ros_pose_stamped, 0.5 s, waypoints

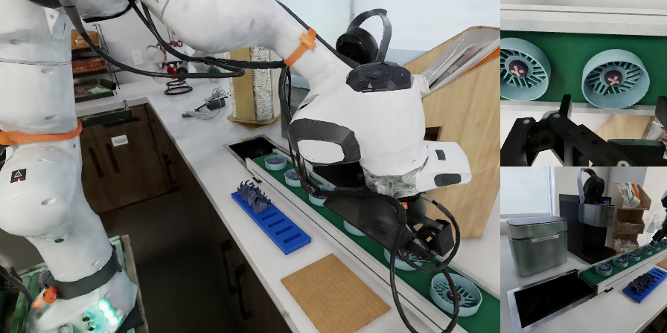R 521 -348 82, 36 -4 -93, 6 100 -2, 80. Camera 95 -566 488, 41 77 -48, 85 -52 -10
pose: {position: {x: 0.5211, y: -0.3485, z: 0.0817}, orientation: {x: 0.026, y: 0.982, z: -0.018, w: 0.184}}
gripper: {position: 0.0797}

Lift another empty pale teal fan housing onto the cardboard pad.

pose: {position: {x: 0.5129, y: -0.3454, z: 0.0583}, orientation: {x: 0.030, y: 0.984, z: -0.008, w: 0.174}}
gripper: {position: 0.0791}
